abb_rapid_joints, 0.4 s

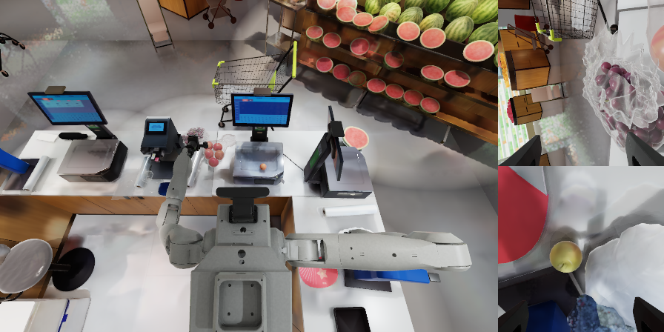R joints -11 -118 86 130 -27 -26 7, 65 -551 153, -5 -14 -99, 90 -44 2, 74. L joints 25 32 -18 -74 -53 1 29, 804 365 218, 88 -9 -46, -46 2 -89, 59. Camera -111 -24 1471, 48 1 -88, 0 -100 -1
T_ROB_R: MoveAbsJ [-11.4,-117.7,85.9,130.0,-26.7,-26.3,6.9], vmax, fine, tool0;
T_ROB_R: g_MoveTo 73.6;
T_ROB_L: MoveAbsJ [24.6,32.2,-17.7,-74.4,-52.8,1.1,29.1], vmax, fine, tool0;
T_ROB_L: g_MoveTo 59.1;

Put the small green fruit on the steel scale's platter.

T_ROB_R: MoveAbsJ [-8.7,-115.8,88.3,126.6,-23.2,-26.4,5.1], vmax, fine, tool0;
T_ROB_R: g_MoveTo 74.4;
T_ROB_L: g_MoveTo 59.5;
